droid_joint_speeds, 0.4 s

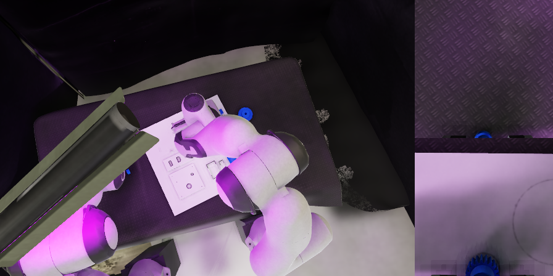R joints 12 29 1 -130 -3 159 53, 511 -124 32, 0 0 -100, 13 -99 0, 32. L joints 1 24 -5 -141 8 166 27, 471 209 33, 1 -1 -100, 13 -99 1, 27. Camera 194 -61 1257, 20 -7 -98, -32 -95 0

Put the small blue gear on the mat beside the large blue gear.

[0.00, 0.00, 0.00, 0.00, 0.00, 0.00, 0.00, 0.59, 0.03, -0.09, -0.03, -0.02, -0.02, -0.07, 0.02, 0.64]
